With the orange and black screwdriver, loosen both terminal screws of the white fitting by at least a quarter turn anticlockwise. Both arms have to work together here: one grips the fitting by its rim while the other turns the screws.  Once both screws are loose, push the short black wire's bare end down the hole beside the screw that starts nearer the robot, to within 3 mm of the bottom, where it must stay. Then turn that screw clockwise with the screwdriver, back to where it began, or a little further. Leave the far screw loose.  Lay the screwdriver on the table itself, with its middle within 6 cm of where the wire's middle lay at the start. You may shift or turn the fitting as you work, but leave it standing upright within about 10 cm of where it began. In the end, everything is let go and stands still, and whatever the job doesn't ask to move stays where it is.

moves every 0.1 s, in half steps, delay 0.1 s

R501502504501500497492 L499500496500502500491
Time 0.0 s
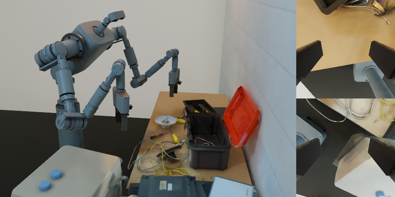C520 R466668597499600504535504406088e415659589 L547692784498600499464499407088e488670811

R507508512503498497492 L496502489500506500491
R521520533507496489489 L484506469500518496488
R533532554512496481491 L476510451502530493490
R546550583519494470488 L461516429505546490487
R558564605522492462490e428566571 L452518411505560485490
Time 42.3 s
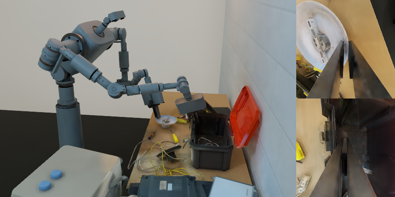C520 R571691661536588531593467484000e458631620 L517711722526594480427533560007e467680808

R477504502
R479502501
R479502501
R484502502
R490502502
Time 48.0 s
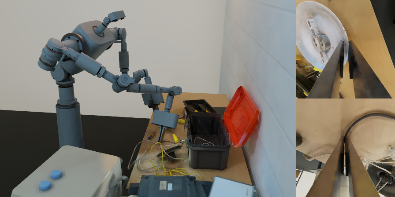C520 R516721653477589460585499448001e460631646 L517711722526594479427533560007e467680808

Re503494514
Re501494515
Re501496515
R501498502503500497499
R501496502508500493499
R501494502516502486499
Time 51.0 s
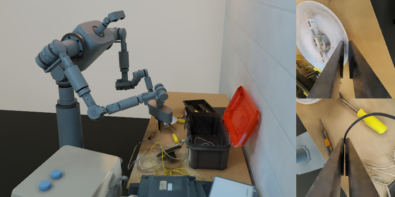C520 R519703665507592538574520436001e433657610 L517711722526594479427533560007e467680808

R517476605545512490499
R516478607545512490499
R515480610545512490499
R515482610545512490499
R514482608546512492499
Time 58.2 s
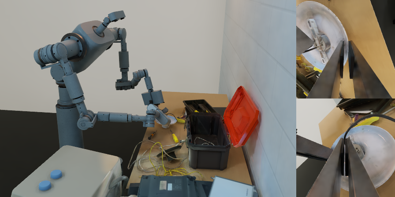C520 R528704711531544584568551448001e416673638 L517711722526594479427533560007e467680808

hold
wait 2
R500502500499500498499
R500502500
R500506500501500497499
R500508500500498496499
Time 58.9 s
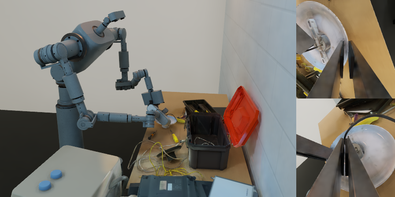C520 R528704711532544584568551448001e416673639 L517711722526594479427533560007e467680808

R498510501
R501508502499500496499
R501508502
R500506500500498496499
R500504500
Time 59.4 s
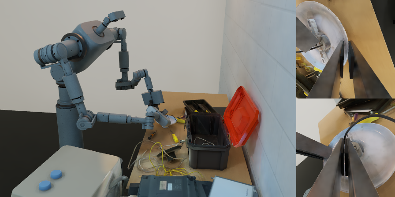C520 R528706711532543585570549448001e415674639 L517711722526594479427533560007e467680808

hold
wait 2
R499504498
R499506498500502500499
R500506500
R500506500
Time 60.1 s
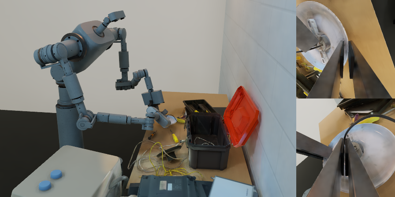C520 R528706711533542585571549449001e415674639 L517711722526594480427533559007e467680808

R500506500
R500506500
R500506500
R499504498
hold
R500504500
R500504500
R499504498
R499504498
R500504500
hold
R499504498
R499504498
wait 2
R498498501
R496494500498502501499
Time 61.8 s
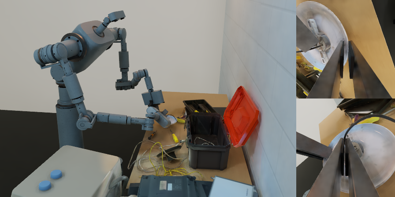C520 R528706711533541585571549449001e414674639 L517711722526594480427533559007e467680808

R496496500494506500499
R496500501489508500499
R497500503487510499499
R498500505485512499499
R498500505485510499499
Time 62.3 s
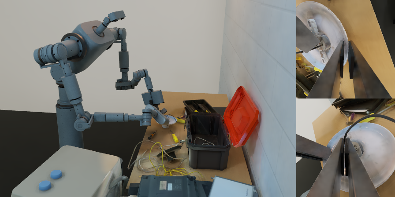C520 R527706711539549578566544439001e410675640 L517711721526594479427533560007e467680808

R498500505487510499499
R500500504491506499499
R499504503
R500504500
R498506501
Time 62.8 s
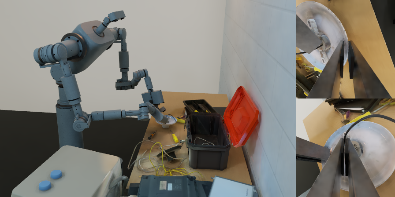C520 R527707712543555572562539432001e407676641 L517711721526594479427533560007e467680808

R498504501
hold
hold
hold
R500500500500500500514
R498496501500500500505
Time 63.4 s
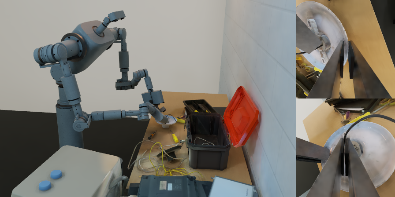C520 R527706712544554572562539432005e407676641 L517711721526594479427533560007e467680808

R498496501
R497496499
R499498498500500500506
R500500500500500500506
hold
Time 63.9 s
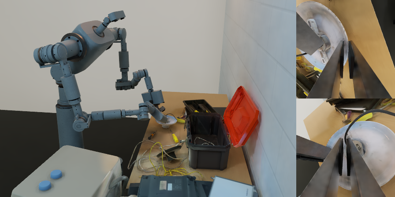C520 R526706713543555572563539433006e407677641 L517711721526594479427533559007e467680808

hold
hold
hold
R499496496
R495492493
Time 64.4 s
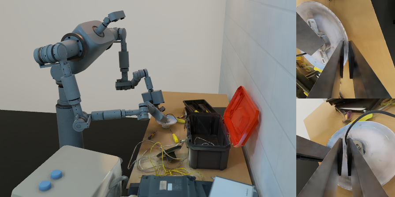C520 R526706713543555572563539433007e407677641 L517711721526594479427533559007e467680808

R489480483500500500506
R486470473500500500506
R472454448499500496511
R459442430500498494510
R454482421499486481506
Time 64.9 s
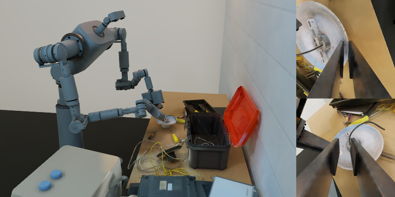C520 R521698704543554572564538433020e403678635 L517711721526594479427533560007e467680808

R456522420498476471500
R452546415496474467500
R451550414497472463500
R452554415498472465507
R456550420498472467507
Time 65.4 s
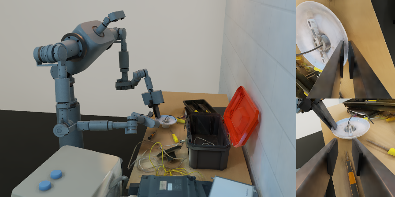C520 R509704683540542581586513451027e391679618 L517711721526594479427533560007e467680808

R471534445501482478500
R486518469500492489500
R493508486498496494500
R499502496
hold
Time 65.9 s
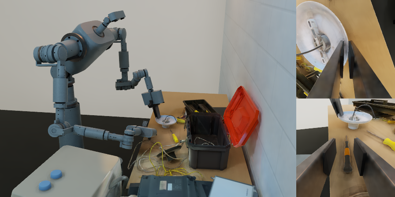C520 R503710673535538586593500462031e388678613 L517711721526594479427533560007e467680808

hold
R506510511
R512522521
R517534530
R519542534501498502500
R512530521
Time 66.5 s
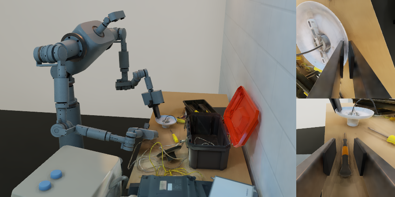C520 R505716676535538586593500462031e391678615 L517711721526594479427533560007e467680808

R505516507
R501508502
hold
hold
hold
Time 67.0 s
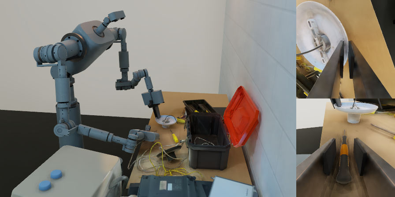C520 R506719678534538586593500463031e393678617 L517711721526594479427533560007e467680808

R500500500500500500468
R500500500500500500468
R498500501500500500485
R500500500500500500488
R499500498500500500488
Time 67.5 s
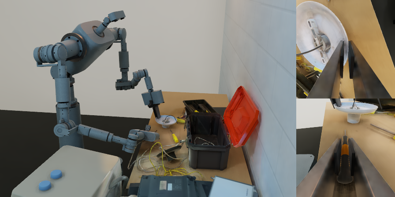C520 R507719678535538586593500463012e393678617 L517711721526594479427533560007e467680808

R500500500500500500488
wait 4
R499496496
R498492494
R495482493497500499490
R495474491496500500490
R493442498470504500490
R494410507447508500490
R495396521440504492490
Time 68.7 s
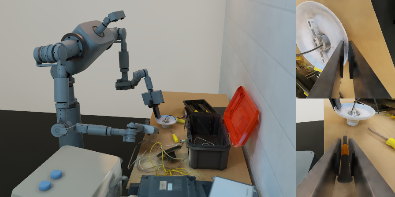C520 R505710678536551578592496460012e392677613 L517711721526594479427533560007e467680808

R501400527438502489490
R527438545450490469490
R551472564463476452490
R546500566471474457490
R544502563479476461490
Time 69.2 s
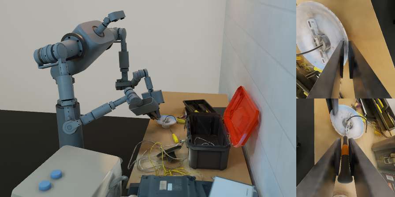C520 R511695688549570552587456477012e401674610 L517711721526594479427533560007e467680808

R525508533492490484490
R506510511503504508490
R503508501507508514490
R504506499508508516490
R502504499507506512490
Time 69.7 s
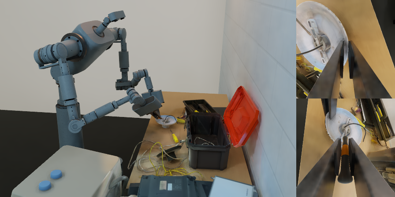C520 R516697694550570551586452482012e404674614 L517711721526594479427533560007e467680808

R503500501505504507490
hold
hold
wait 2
R503504501501502504490
R504508505505506507490
